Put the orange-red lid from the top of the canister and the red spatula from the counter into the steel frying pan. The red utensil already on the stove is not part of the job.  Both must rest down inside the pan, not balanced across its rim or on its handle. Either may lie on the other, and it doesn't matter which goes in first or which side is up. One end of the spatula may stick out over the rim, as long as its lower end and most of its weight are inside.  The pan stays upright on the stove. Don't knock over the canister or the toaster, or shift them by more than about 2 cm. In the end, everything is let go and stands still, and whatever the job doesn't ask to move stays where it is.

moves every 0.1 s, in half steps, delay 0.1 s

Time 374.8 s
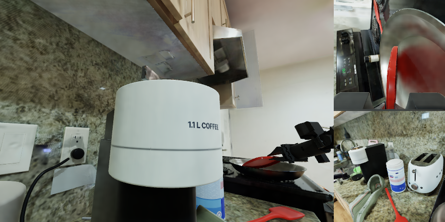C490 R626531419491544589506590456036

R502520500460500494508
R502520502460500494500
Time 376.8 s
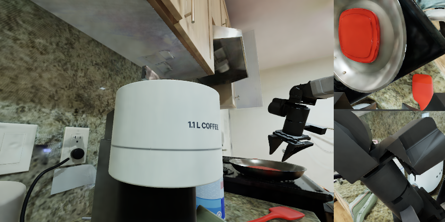C490 R606523381504591542529539413045

R458500458493504491500
R455510447489504487500
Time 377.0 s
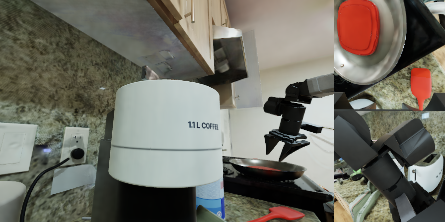C490 R604524378506591540530536412045

R458504462493502491500
R457516466493502493500
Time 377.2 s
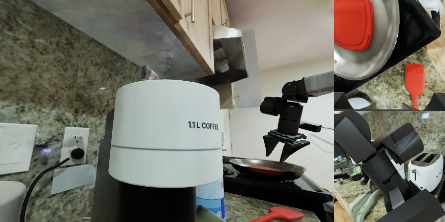C490 R598524374508592538533533412045

R459530464489504491500
R454546455485504488500
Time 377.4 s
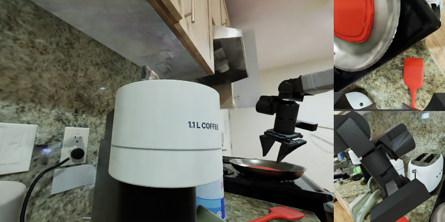C490 R596525372510593537534531411045

R461536464489504491500
R461538466491504493500
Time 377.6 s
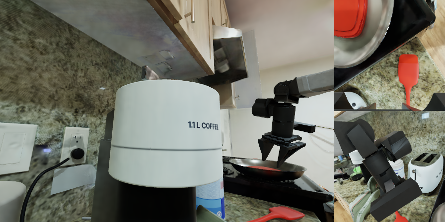C490 R590529368512594533537527411045

R463540464489504491500
R462552460487504489500
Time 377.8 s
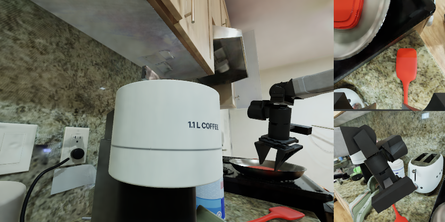C490 R588530366514594532537525411045

R454562455487502489500
R458560460489502491500
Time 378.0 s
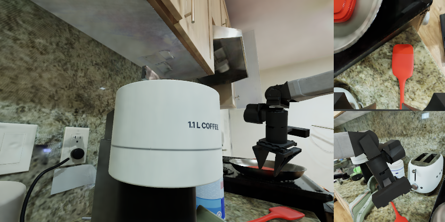C490 R583535363516594529539521410045

R469554465489504493500
R481550470489506493500
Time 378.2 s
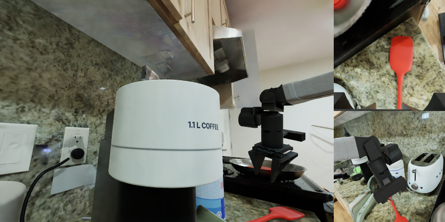C490 R579538360517594528541519411045

R489550473491506493500
R492544475493506493500
